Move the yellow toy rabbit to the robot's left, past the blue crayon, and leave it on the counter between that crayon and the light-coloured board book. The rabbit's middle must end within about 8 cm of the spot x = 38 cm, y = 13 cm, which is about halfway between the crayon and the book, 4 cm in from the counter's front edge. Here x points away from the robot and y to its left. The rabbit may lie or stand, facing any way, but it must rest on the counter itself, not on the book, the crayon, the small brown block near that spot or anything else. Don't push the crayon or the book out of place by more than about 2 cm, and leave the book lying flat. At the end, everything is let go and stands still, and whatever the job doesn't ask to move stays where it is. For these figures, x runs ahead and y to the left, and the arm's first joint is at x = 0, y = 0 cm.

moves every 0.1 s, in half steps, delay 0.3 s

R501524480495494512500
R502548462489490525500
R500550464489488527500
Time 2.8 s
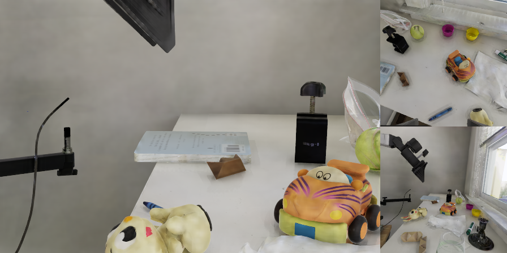C512 R493509405569570518524501403074

R494574460488484539500
R482592459487478547500
R480580467490480543500
R476584463491478547500
R474584461491476549500
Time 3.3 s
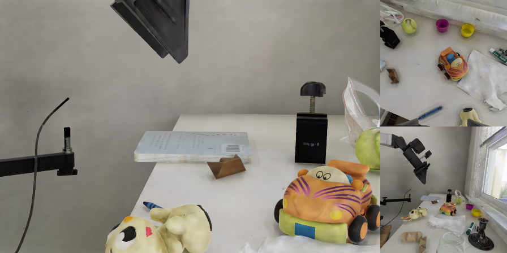C512 R496513399565575515526497404074

R478570469492480540500
R476574465492480542500
R472570469492480542500
R476568469494480542500
R475556477496484534500
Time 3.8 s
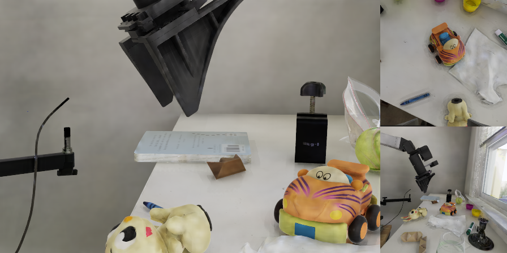C512 R497523390549586513534495406074

R471552482498486532500
R471544486498488530500
R477544483498490530500
R477544483498492528500
R473542483498494528500
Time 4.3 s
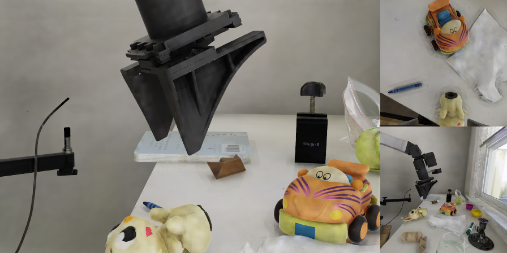C512 R497531384534593511543495410074

R473540483497494526500
R475538483497494526500
R475538483497494526500
R475534485497496524500
R475530489497498520500
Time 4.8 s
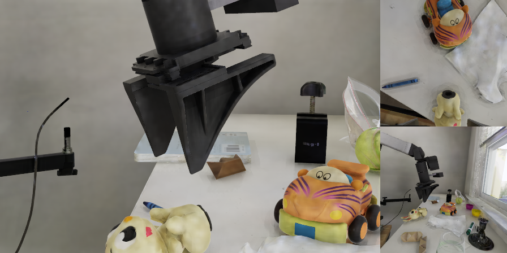C512 R497535382527596511546497411074

R475526491499498518500
R476524493499498518500
R476524493499498518500
R476524493499500518500
R478522493499500516500
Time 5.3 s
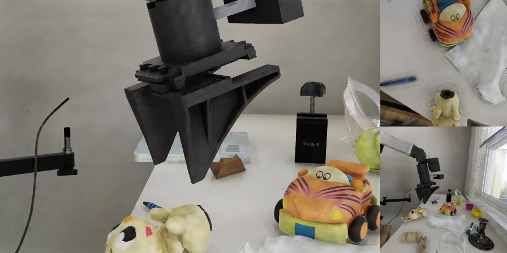C512 R497536381525596511548497412074

R484514495501500510500
R492506496
hold
hold
hold
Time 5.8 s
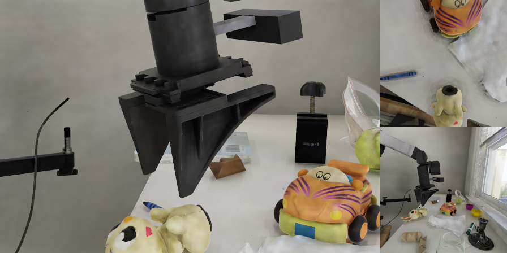C512 R494539380517598511548501413074

hold
R510528497500506500500
R518556493500510500500
R524578495500510500500
R528588496500510498500
R528572500500508494500
R530554502499506490500
R524536505499506490500
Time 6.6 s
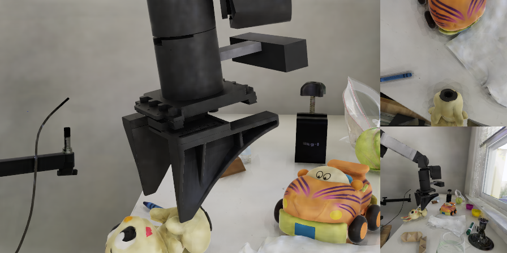C512 R494546379514599511547503412074

R520530505500504492500
R516522505500504492500
R514520505500504494500
R510516503500504494495
R508514504500504496495
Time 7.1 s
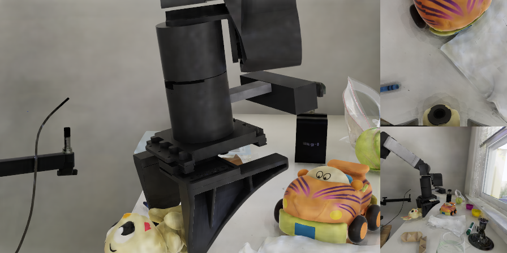C512 R497554379515598510546502411074

R508514504500504496490
R506514504500504496490
R506512504500504496495
R504508504500502498490
R504502502500500498490
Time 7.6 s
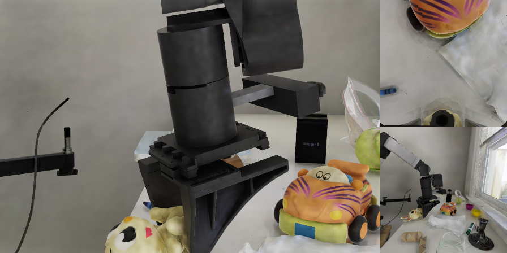C512 R498555379516598510545501411066

R502500502500500498490
R504500502500498498490
R504500502502498498495
R504500502502498498490
R504500502500498498495
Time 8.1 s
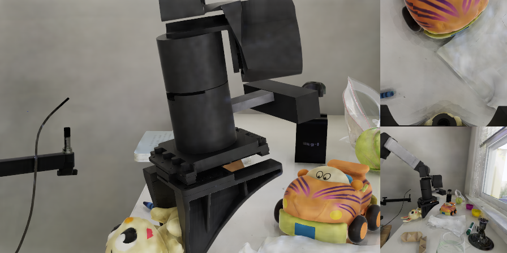C512 R498556379517598509544501410045

R504500500500498498495
R504480500500500498495
R504462502500500498505
R502436504
R502408508
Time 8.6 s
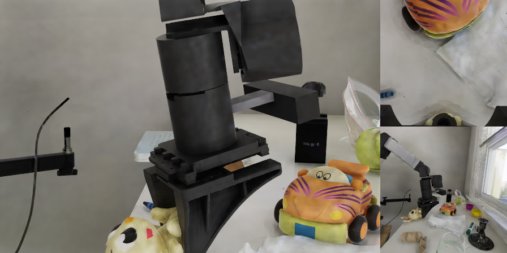C512 R498556379517598509544501410042

R498414508
R490432507
R476450503
R474456501
R480456501
R482454501
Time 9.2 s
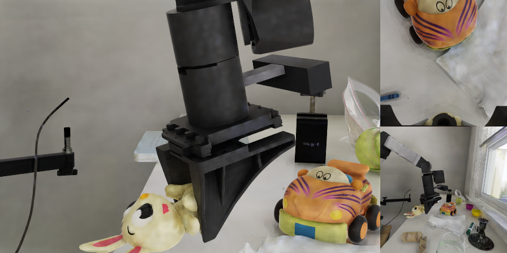C512 R501551380519598509545499411042

R486458503
R490466501
R492484500
R492500500
R494508500
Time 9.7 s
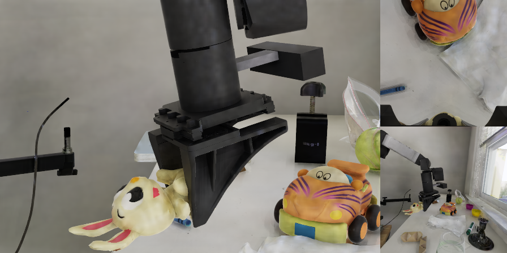C512 R499546380519598509544500410042

R496508500
R500508500
R502508500
R502508500
R502508500
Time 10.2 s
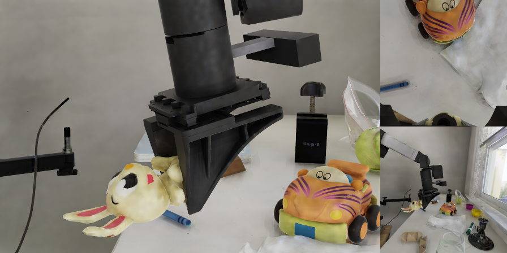C512 R498544380518598509544500410042

R502508500
R502508500
R502508500
R502508500
R502506500
R502506500
R502506500
R502506500
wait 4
R510496530500508500500
R515494557500518500500
R515492555500516500500
R520486563500524498500
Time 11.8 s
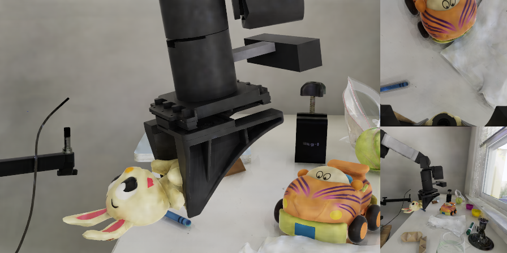C512 R498545380517598509543501410042

R521482561500530498500
R522484563500534498500
R518486573500534500500
R512488577500536502500
R510490570498536504500
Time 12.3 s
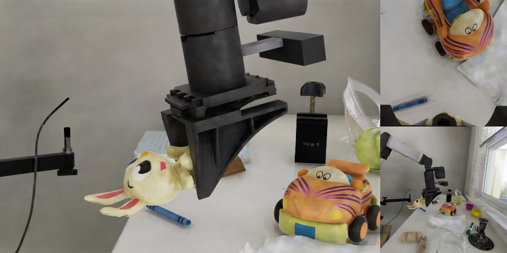C512 R501545392518598508536501407042

R508492570498536506500
R504496570498538506500
R502498566496536506500
R500504568496538508500
R502506568496538508500
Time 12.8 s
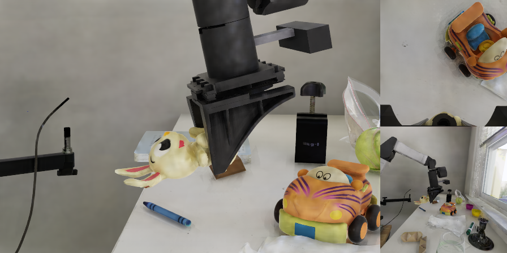C512 R507543409522597506521501402042

R501506554496534508500
R496520538496532508500
R491526525496528508500
R491530517496526506500
R495524512496520504500
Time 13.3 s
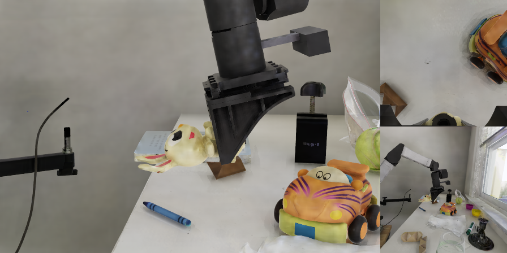C512 R511545425522597502503501400042

R498520508498514502500
R500520504498508500500
R502522500
R502522498
R498528498
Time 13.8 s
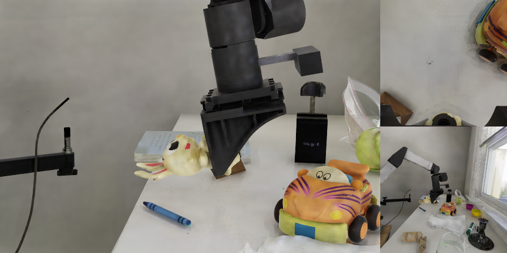C512 R510551430519598498490500401042

R494532496
R494528496
R494522496
R496518496
R494518496
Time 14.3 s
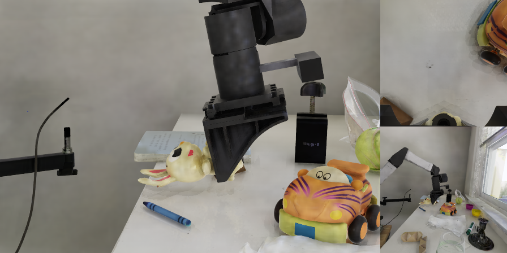C512 R511553431521598498488500401042

R492518496
R492516496498502504533
R494514496498502504533
R494514496498500504522
R494512496
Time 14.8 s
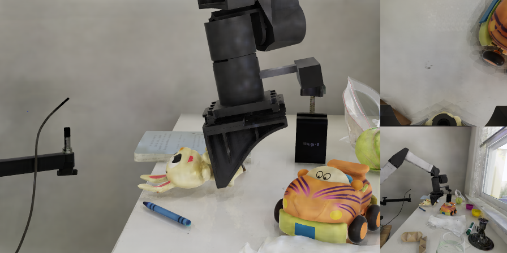C512 R511555431521598498488500401047

R494512496
R494508496
R494508496
R496506496
R496504498
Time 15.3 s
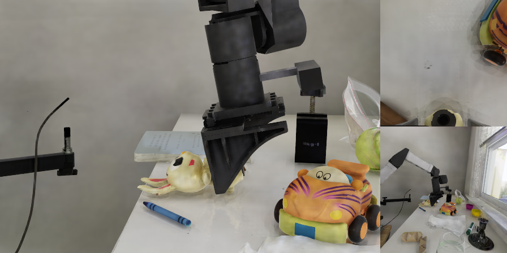C512 R511555431520598497488500401074

hold
hold
hold
hold
hold
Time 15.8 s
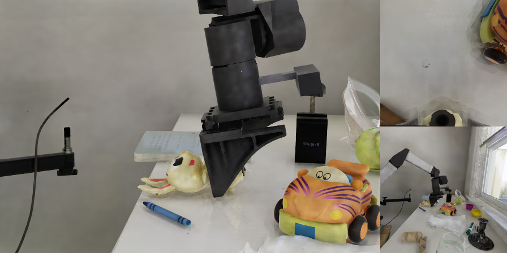C512 R510556430519598497488499401074

R500464500
R502430500
R490384501
R480346503
R472378498
R466416494
R467448490
R473454489
R484454493
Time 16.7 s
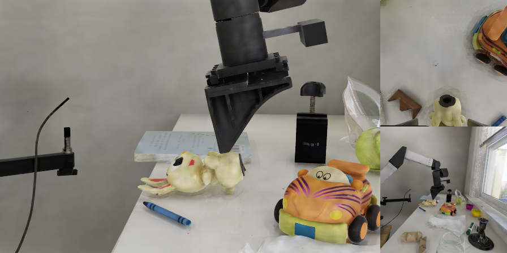C512 R511542432521598498489500401074

R488454495
R494454498502502494500
R500458500504502492500
R504470502504502492500
R502488502
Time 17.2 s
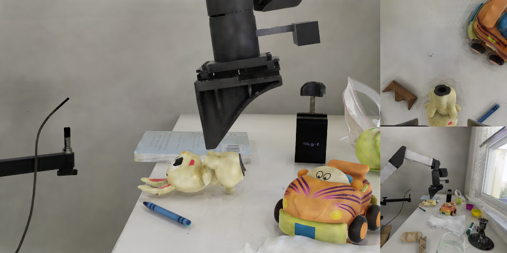C512 R507541431515599496488497401074

R502504502
R502512500
R502512500
R500512500
R500512500
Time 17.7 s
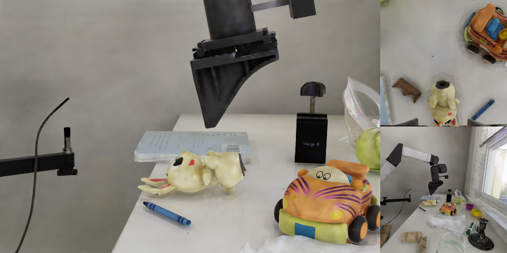C512 R507535431520598497487500401074

R500512500
R500512500
R500510500
R500510500
R500510500
R500510500
R500510500
R500510500
R500510500
R502510500
R502508502
R502506502
R502504502
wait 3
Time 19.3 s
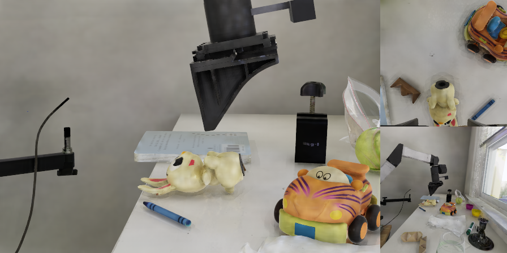C512 R507535430519598497487499401074

hold
hold
hold
hold
hold
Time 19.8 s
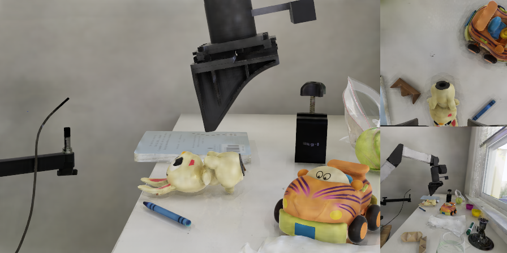C512 R507536431519598497487499401074

hold
hold
hold
hold
hold
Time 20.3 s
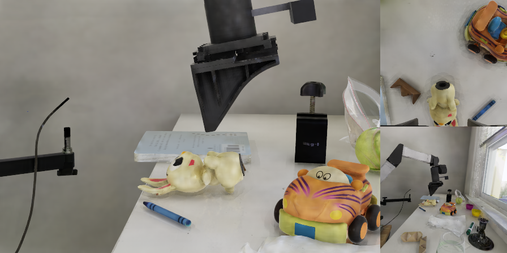C512 R507536431519598497487499401074

done
